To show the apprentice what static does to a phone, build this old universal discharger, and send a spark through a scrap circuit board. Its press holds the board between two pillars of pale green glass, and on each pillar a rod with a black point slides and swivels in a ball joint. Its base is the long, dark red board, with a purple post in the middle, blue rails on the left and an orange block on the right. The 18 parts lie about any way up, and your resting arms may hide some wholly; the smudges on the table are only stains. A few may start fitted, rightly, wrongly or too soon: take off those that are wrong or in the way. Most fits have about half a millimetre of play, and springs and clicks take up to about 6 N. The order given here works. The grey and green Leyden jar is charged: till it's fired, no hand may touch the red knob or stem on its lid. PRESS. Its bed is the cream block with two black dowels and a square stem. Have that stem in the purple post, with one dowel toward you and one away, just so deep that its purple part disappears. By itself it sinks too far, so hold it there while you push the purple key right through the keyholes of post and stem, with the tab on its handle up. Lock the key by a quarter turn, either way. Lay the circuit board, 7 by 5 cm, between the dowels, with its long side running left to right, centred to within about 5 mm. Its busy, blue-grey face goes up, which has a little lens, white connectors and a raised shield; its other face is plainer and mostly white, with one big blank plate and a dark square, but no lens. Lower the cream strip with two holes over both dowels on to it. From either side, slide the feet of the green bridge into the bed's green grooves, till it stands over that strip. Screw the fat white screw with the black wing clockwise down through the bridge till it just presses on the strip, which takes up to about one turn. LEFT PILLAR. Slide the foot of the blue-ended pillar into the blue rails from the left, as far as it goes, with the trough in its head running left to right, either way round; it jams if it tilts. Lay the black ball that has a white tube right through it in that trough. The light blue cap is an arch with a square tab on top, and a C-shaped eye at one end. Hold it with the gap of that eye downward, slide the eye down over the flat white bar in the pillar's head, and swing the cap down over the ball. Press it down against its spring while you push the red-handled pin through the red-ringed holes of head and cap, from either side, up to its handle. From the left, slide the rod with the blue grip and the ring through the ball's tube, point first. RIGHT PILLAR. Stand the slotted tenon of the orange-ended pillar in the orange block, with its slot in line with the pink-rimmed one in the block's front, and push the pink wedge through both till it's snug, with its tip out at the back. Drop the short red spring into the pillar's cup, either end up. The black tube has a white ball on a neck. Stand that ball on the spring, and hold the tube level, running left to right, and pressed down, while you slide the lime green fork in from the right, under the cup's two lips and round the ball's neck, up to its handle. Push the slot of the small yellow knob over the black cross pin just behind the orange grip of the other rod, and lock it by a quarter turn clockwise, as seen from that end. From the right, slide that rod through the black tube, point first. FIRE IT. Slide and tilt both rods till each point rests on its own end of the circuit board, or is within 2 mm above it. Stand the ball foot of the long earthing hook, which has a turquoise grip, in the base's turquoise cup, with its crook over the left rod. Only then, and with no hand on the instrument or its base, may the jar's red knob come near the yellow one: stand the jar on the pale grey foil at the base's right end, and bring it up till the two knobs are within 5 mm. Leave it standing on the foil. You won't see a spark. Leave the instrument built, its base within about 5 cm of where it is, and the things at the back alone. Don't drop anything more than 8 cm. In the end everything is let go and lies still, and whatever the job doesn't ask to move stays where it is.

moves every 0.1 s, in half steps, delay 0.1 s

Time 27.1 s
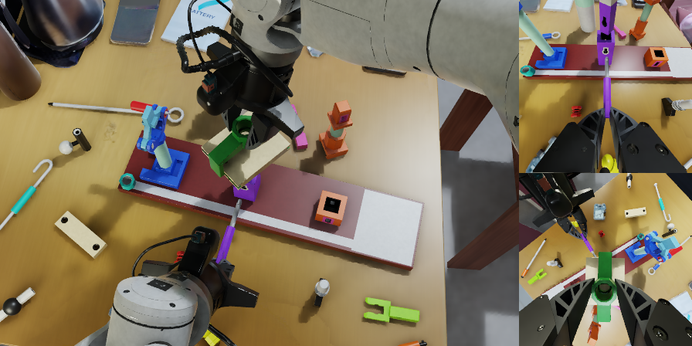C566 R495658333481597484433500575032e551563286 L486693302518585550596497471012e421650211

R500502500500492500490e505514507 L503504506e488504539
R496498500498488502490 L503500510
R500498502500480500490 L501502512500500502490
R496500502500478500490 L503502512
R494502497500484502490 L505500509500498502490e480496542
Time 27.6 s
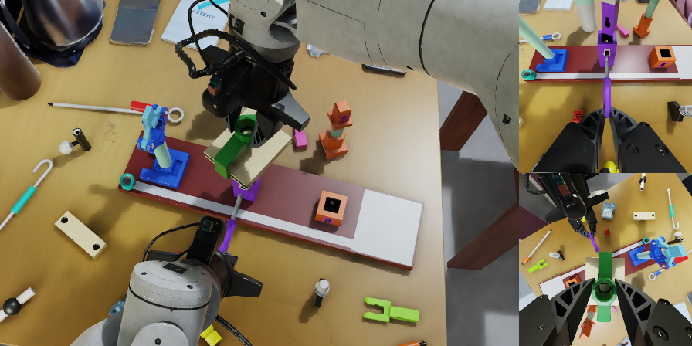C566 R496659334484597481423500564032e550566287 L487694304515586548596500471012e421652219

R496502500500476502490 L502500504e465488547
R498500500500466500490 L495500506
R496502500500462500490 L498500504
R496502500500462502490 Le475486530
R498502500500470502490 Le468480539
